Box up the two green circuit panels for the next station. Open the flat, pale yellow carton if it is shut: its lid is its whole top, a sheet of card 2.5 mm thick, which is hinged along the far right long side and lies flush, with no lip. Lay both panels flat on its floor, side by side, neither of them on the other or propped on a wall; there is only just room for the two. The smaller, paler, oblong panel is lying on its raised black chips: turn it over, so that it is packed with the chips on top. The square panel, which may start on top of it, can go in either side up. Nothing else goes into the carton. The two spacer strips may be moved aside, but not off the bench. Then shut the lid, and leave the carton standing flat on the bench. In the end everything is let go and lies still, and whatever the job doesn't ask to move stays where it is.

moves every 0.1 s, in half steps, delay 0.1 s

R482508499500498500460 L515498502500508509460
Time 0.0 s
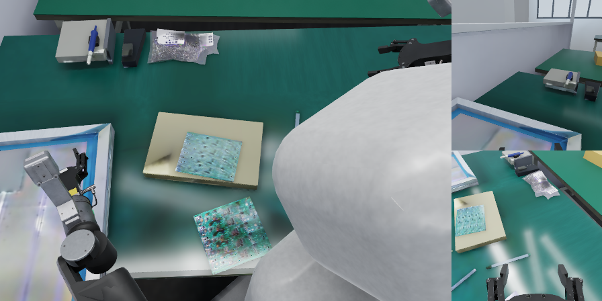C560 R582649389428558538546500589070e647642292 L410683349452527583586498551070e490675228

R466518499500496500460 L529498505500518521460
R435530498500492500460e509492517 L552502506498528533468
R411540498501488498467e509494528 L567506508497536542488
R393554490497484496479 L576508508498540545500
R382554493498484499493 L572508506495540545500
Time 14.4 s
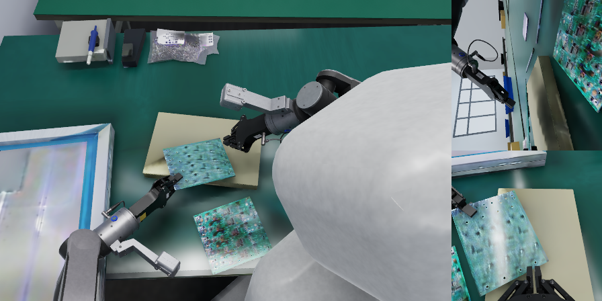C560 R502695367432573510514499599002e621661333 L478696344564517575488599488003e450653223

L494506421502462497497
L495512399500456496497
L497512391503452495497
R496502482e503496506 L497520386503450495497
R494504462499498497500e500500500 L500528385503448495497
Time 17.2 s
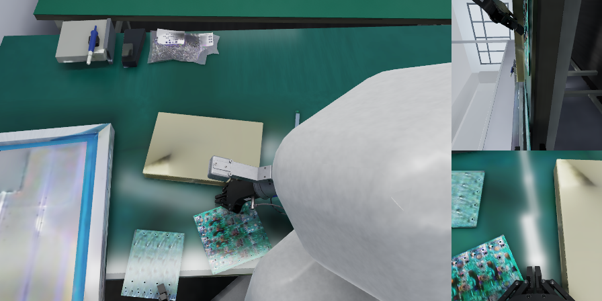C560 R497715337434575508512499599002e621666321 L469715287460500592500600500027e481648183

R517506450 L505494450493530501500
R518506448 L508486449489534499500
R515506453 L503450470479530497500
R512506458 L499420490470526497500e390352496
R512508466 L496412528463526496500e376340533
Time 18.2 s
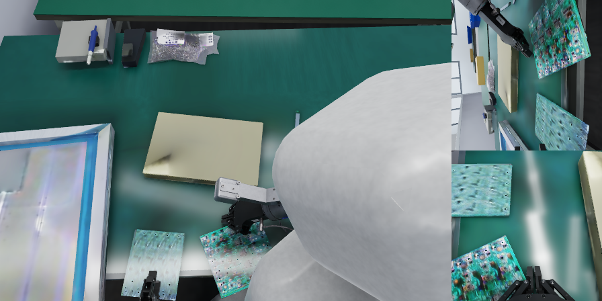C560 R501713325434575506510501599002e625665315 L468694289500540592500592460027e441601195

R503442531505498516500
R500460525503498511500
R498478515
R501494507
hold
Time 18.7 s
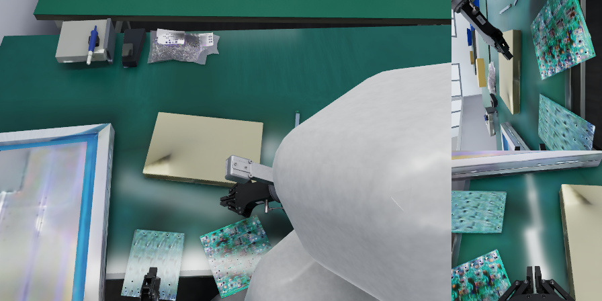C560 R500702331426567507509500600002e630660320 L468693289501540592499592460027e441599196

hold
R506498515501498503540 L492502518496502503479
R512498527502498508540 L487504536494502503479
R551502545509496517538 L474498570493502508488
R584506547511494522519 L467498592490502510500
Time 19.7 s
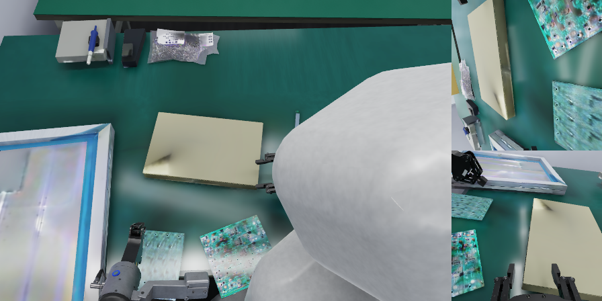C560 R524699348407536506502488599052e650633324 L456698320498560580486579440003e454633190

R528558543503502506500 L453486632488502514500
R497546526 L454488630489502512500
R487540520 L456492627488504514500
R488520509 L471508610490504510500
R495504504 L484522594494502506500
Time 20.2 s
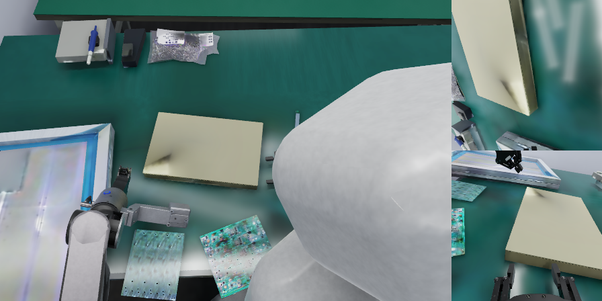C560 R529710356405531506502485599052e647640321 L445699350492570571476568430003e452655220

L500540566
L510544547
L512542532
L509538528
L506520517
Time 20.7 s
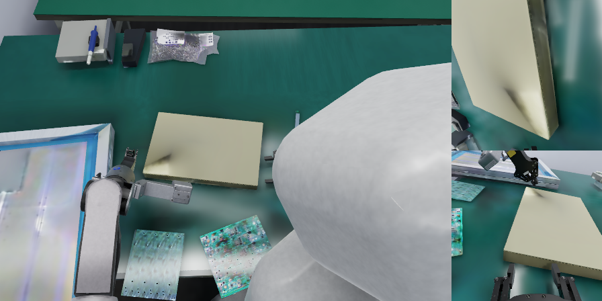C560 R528710356405531506502485599052e647641321 L445709364491571569474566429003e454659236

L503506506
hold
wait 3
R490498501 L512498500
R480496503 L523496497
R478496502 L528500495
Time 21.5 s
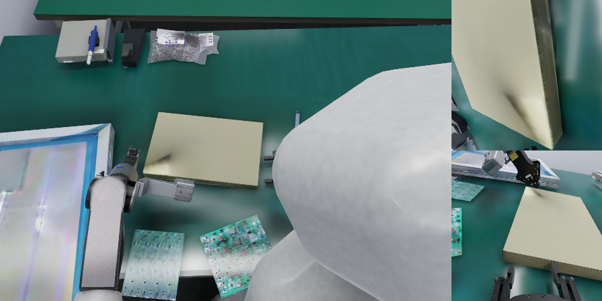C560 R528711356405531506502485599052e646641321 L446710365491571570474566429003e455660238

R481496501 L525504496
R489498499 L524504495
R494498499 L524504495
R497496498 L516498495
R498492499 L511492497
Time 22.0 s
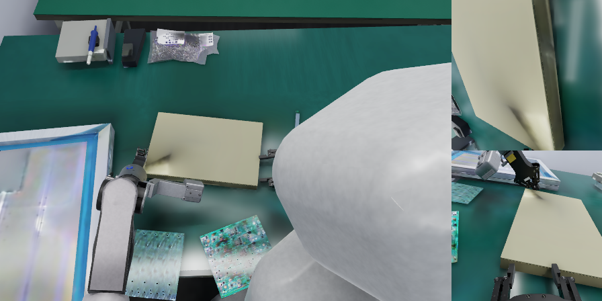C560 R525710357405531506502485599052e645643321 L450709364490571570474566429003e456661237

R498484499 L512482500
R497478501501502503500 L511476501
R495474502502506505500 L510468506
R495472502501510507500 L509466508
R490472501498522508500 L509468508
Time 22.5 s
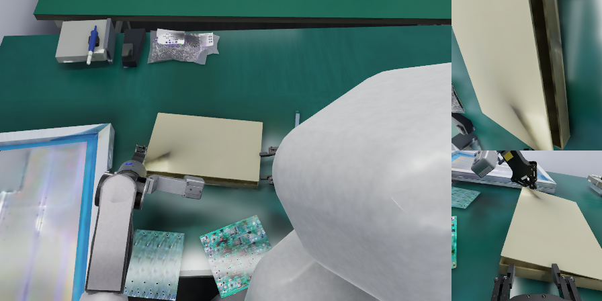C560 R525707357405530510505485599052e646642320 L451704365490572569475565429003e455660237

R487476502493534508500 L508472507
R488478498490540506500 L508478507
R488480498490540506500e490524419 L508480507
R492486493493524505500e491518442 L492486507
R497490496496510503500 L475490507
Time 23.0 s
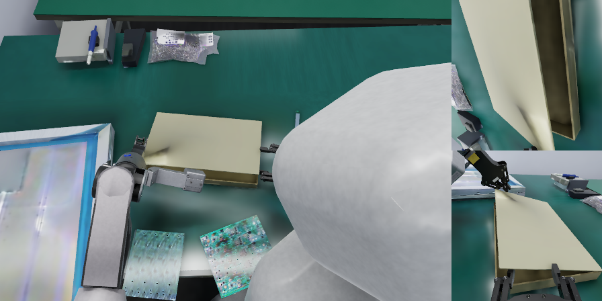C560 R523702358411526536535491593052e646644307 L451699366491571569474566429003e454659238

R503482504504502497500 L465488492
R506470510506500494500 L463484479
R497458517508498491500 L487490445511498492500
R489448519511496488500 L515498417523498483500
R480432535510494487500 L531518387524498477500
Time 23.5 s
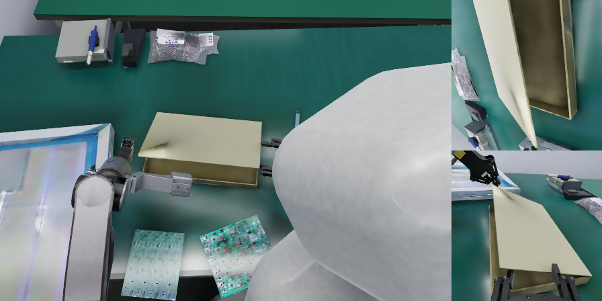C560 R523696360413530538536486592052e648642307 L447694361494566575477572434003e453656230

R474424550508496486500 L536520378527496476500
R479418571504498489500e495500545 L535524373526496478500
R486422582496498491500 L536526371525498480500
R503430598485506498500 L529528370525498484500
R513438604476512505500 L527530371523498488500
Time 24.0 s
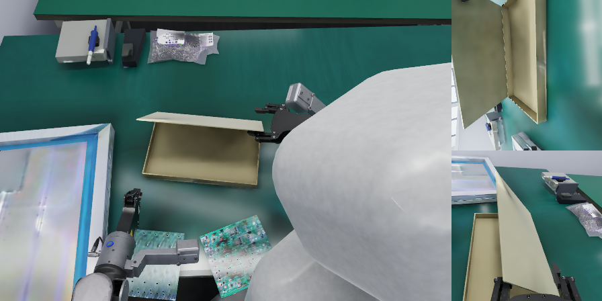C560 R519680376416541535533486594052e647641318 L455695332503541591494591459003e458646196

R517466613472518509500 L521532372522496494500
R514482618469520515500 L519532373522496498500e524450449
R515504616462524518500 L519534373522496498500
R513518615459526520500 L515532375523496497500
R511538603456526521500 L514530384520496497500
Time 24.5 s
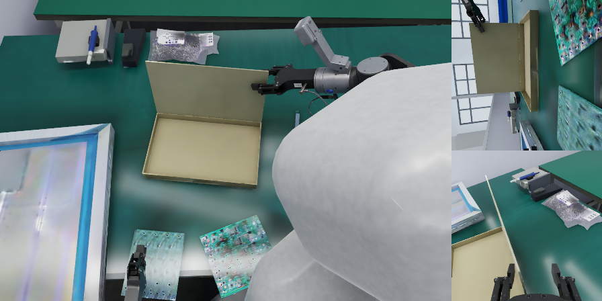C560 R523677403417543535547521585052e639648326 L459698302501514599498599486003e463633181

R510550597456526521500e436552524 L514528393518496496500
R506554575461520517500e440546517 L510522421514496496500
R503548557466518515500 L507518442508496498500
R501546544471516516500 L505508471
R501552535472516514500 L503508490
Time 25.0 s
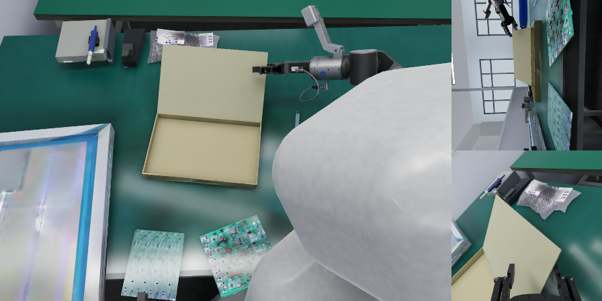C560 R526690422417543536556556561052e627658331 L462701282498499600500600501003e469633178

R515538522478512511500
R528524516484508507500
R554498505492504502500
R576484495
R572478494
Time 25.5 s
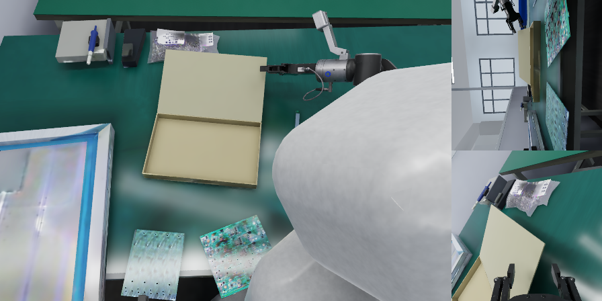C560 R534695426417542536555569547052e625660331 L462702281498500600500600500003e470633177

R558486494
R531492494
R513498498
hold
hold
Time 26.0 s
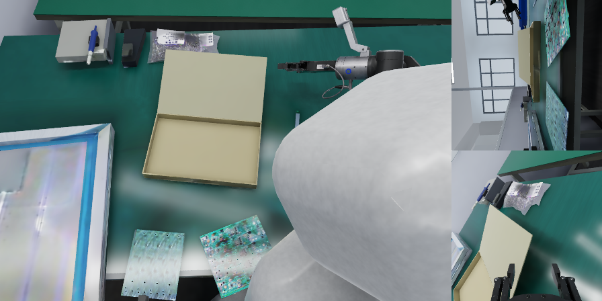C560 R543693425417543536556568547052e631656328 L462702281498500600500600500003e470634177

hold
hold
L501518498500500500527
L500536496500500500527
L497548498502500501517
L496556500
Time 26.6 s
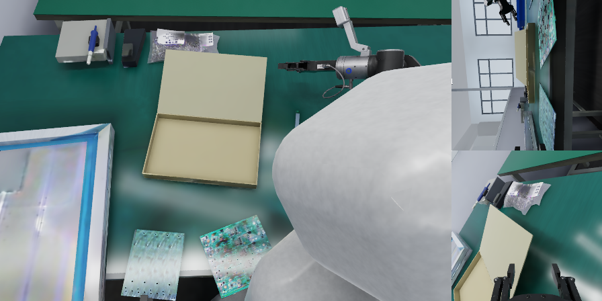C560 R543692425417543536556568547052e631656328 L463707280499500600500600500028e472637179

L495544518
L494526536
L494508543
L495498541
L497494526
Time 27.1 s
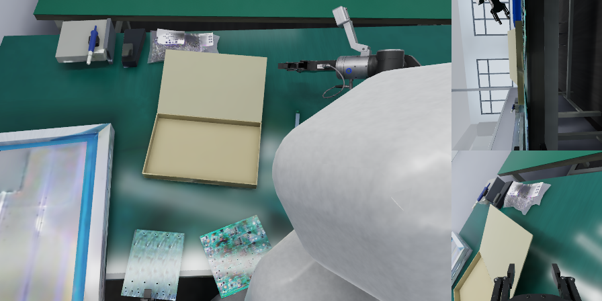C560 R543692425417543536556568547052e631656328 L462716286499500600500600500029e475647183

L499494511
L498498503
L498498503
L499498502
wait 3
L499496502500500500471
L499494502500500500471
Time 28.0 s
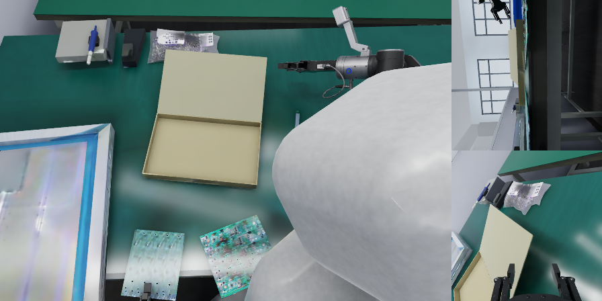C560 R543692425417543536556568547052e631656328 L462715288499500600500600500023e475647184

L498496499500500500483
L499498497
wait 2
L498478499
L498460499
L500444509500500472497
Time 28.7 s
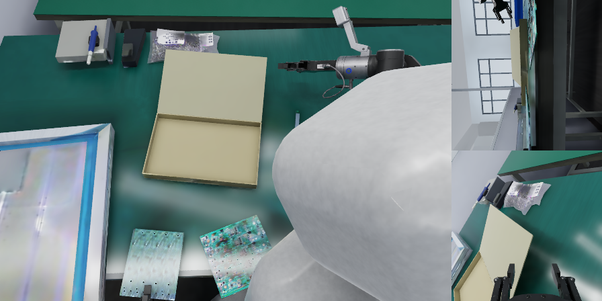C560 R543692425417543536556568547052e631656328 L462712288498499600500600501003e474645183

L501436519498498446497
L506430526497500432497
L509430528497502423497
L514434533497502423497
L517440535495502424497
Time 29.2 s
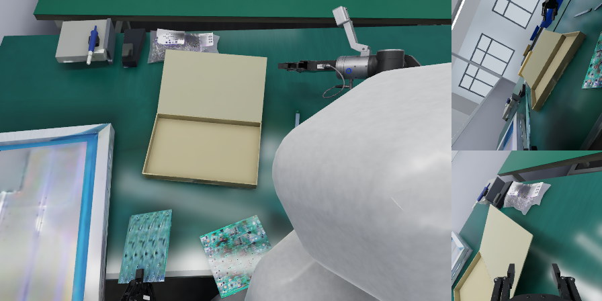C560 R543692425417543536556568547052e631656328 L461696294496503600554584499003e467633179

L526450540493506423497
L535460545492508424497
L541470553489508425497
L547474556489510425497
L547478559489510425497
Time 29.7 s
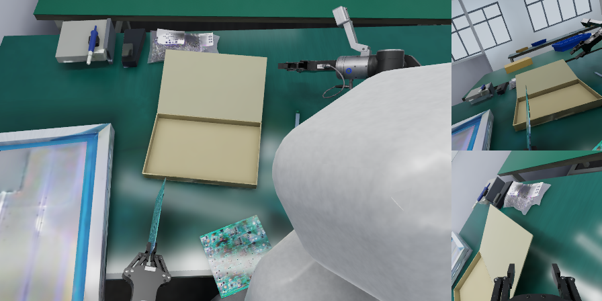C560 R543692425417543536556568547052e631656328 L467687305505513599597525492003e458626182

L546480560489508425497
L545478562489508425497
L545478562489508425497
L547478568487504424497
L551478572485502425497
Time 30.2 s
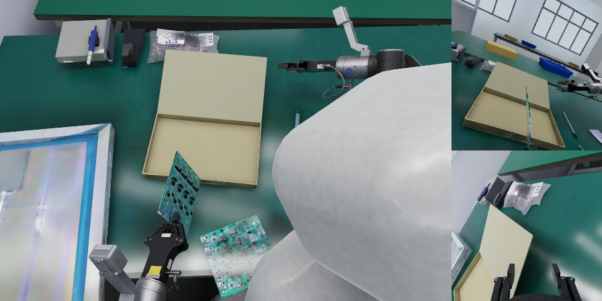C560 R543692425417543536556568547052e631656328 L479685320522518596587452489003e458635187

L560480582481494427497
L564482591477488430497
L572482596476486429497
L570482599473486430497
L566494594474484440497
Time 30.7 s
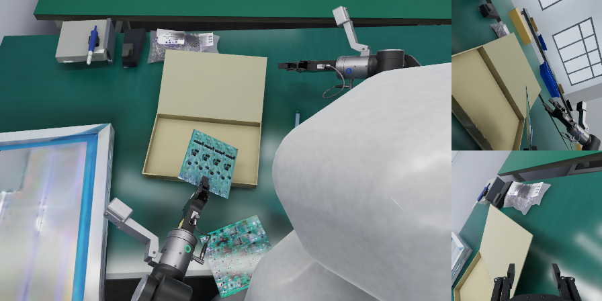C560 R543692425417543536556568547052e631656328 L494685341527525593537408514003e469657199

L558506590476484452497
L545524571482486471497
L530532556488488489497
L521536540491492495497
L518532533492494498497
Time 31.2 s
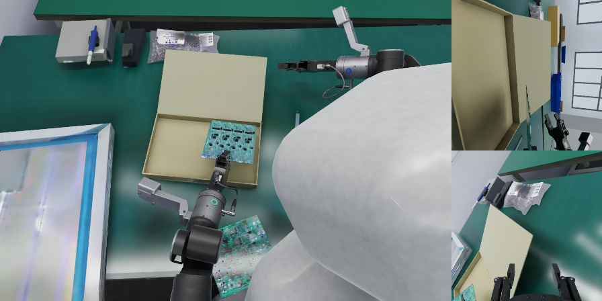C560 R543692425417543536556568547052e631656328 L505691359523534591506406534003e484672218

L510518519494496499497
L507502508
hold
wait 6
L501506507
L501512514502498501497
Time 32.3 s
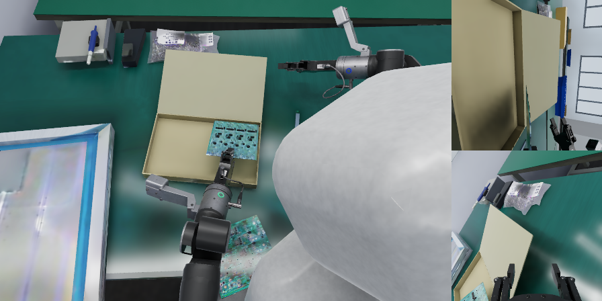C560 R543692425417543536556568547052e631656328 L507695362521537590504407537003e487674223

L500520512
L502526505
L501528503
L502528501
L501524498
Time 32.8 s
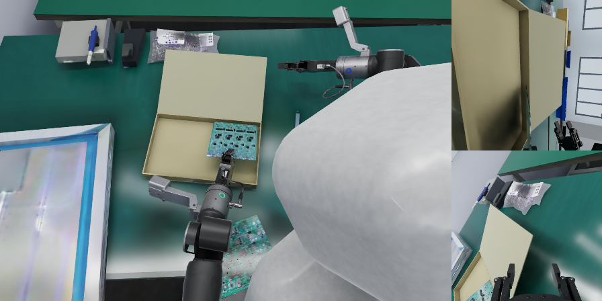C560 R543692425417543536556568547052e631656328 L507700364520536591504407536003e488674224

L501520498
L501512498
L502506497
hold
hold
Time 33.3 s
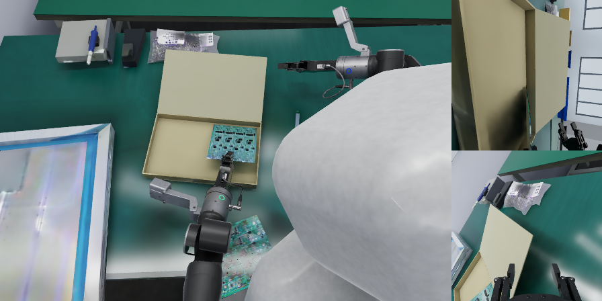C560 R543692425417543536556568547052e631656328 L507703364520537591504407536003e488674224

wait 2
L501500498500500500533
L500500500500500500533
L500502500500500500525
L500502500500500500507
hold
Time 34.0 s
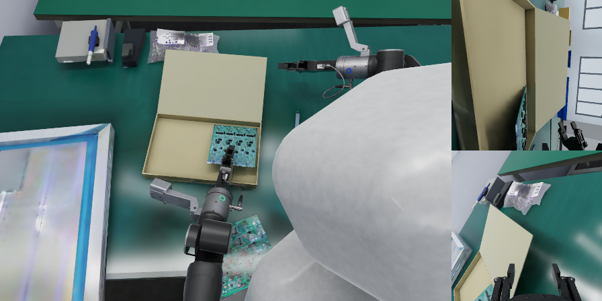C560 R543692425417543536556568547052e631656328 L507703364520536591505407536035e488674224

hold
hold
L499502497486500501500
L497504496473500503500
L497496498466498504500
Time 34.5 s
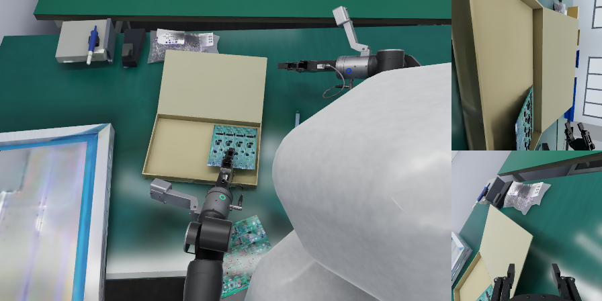C560 R543692425417543536556568547052e631656328 L507705363520544587505410544035e488675226

L497494496459498504500
L499488490465500505500
L497482485473500503500
L499470474484500500500
L496448475496500500500
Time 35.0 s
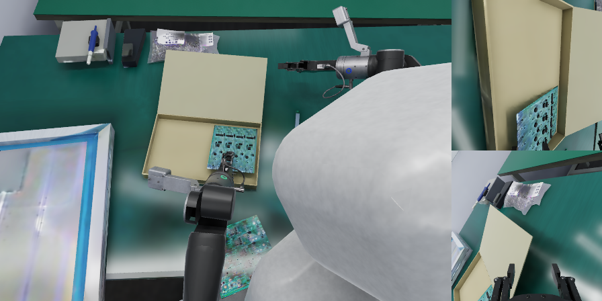C560 R543692425417543536556568547052e631656328 L507705358517571568508430571035e488675233

L495448444515500502500e474490424
L494456416534500501500e472476354
L498486382538500501500
L497500370540498502500
L504520362532494500500
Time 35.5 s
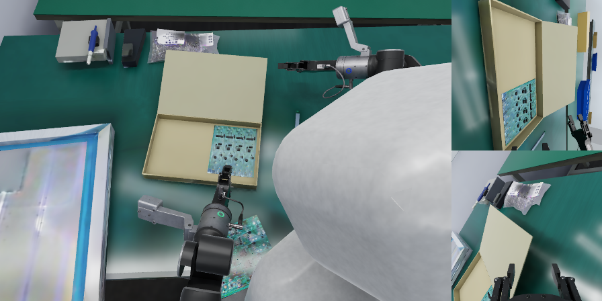C560 R543692425417543536556568547052e631656328 L505693341515550585508413549035e484668208

L508530362527492497500
L513534367524490498500
L513538367523490497500
L513538370521490496500
L511538371521488496500e531444458
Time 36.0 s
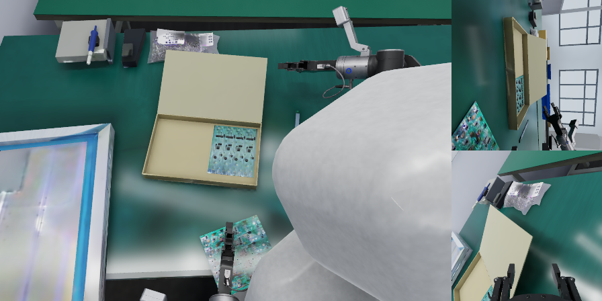C560 R543692425417543536556568547052e631656328 L505695310507520598504402520035e484643177

L512534381523490497500e540464470
L507534389520488497500
L504528420513490498500
L503522442508494498500
L501510470
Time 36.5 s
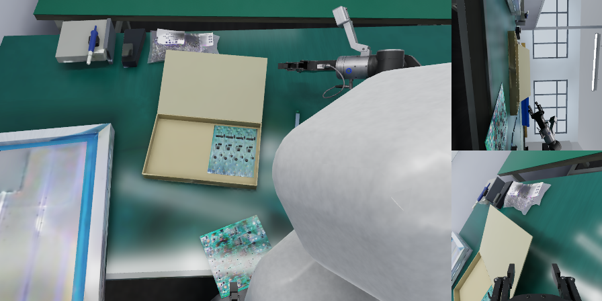C560 R543692425417543536556568547052e631656328 L507701284499500600501400500035e491636171

L500508491
hold
hold
L503520495500498500494
L503538490500498500494
L503556495
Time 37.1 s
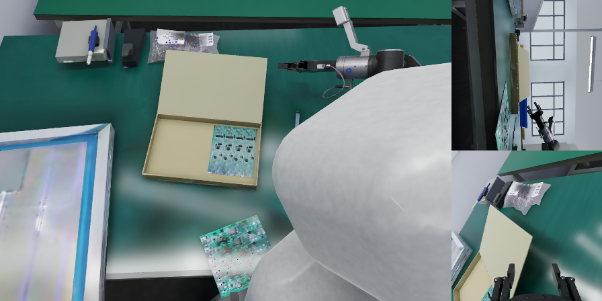C560 R543692425417543536556568547052e631656328 L508704281498499600500400499032e493637172

L500564500
L500546521
L498524540
L497508546
L496502544
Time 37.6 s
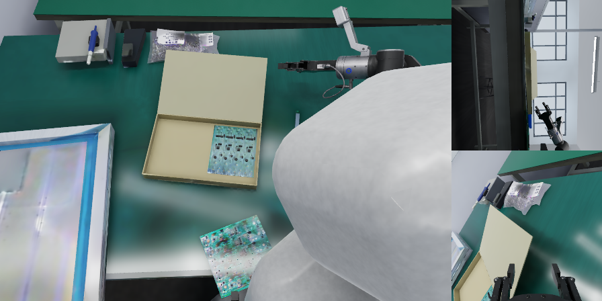C560 R543692425417543536556568547052e631656328 L508715284498500600500400500030e497646176

L499498527
L500496512
hold
hold
hold
L499498502500500500470
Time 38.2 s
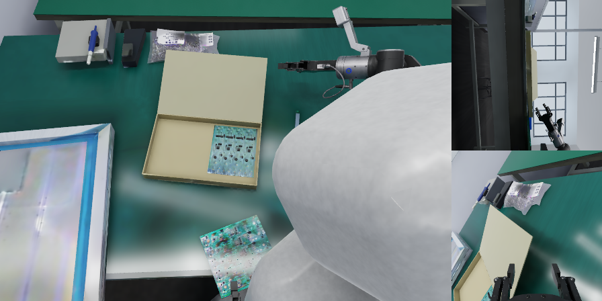C560 R543692425417543536556568547052e631656328 L508715289498499600500400499030e498648178

L499498502500500500470
L500498500500500500482
hold
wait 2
L500480500
L499460502
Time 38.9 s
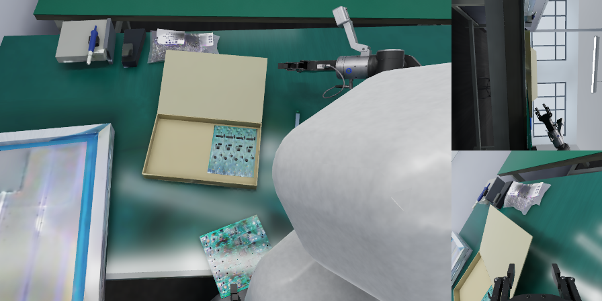C560 R543692425417543536556568547052e631656328 L508714289498499600500400499002e497647178

L489440524494506499499
L480428544489510499499
L468414565489514499499
L465416574488516498499
L451428587488516500499
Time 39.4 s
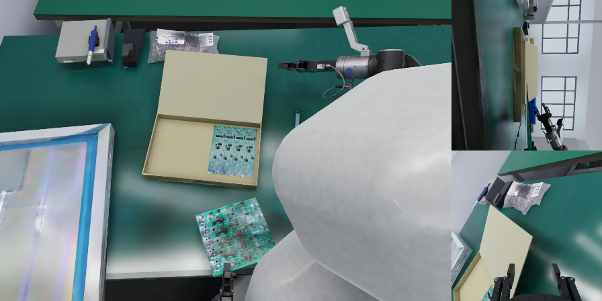C560 R543692425417543536556568547052e631656328 L503699299506510599499401510002e486640175

L441444597487516499499e455520527
L431458606488518500499e462544543
L427464610490516501499
L420468614489514503499
L420468614487516502499
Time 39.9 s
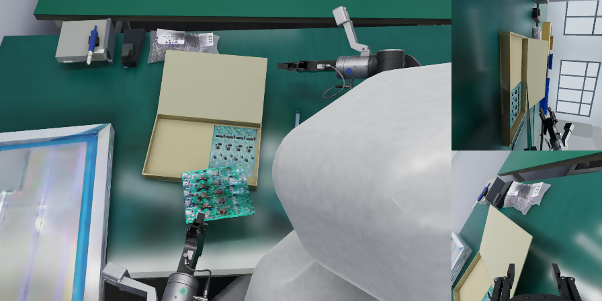C560 R543692425417543536556568547052e631656328 L489691323522526594498404527002e474647185

L420468614487516502499
L421466616489516503499
L424470615488514500499
L425472614488514500499e465536648
L442488598490514501499e484526635
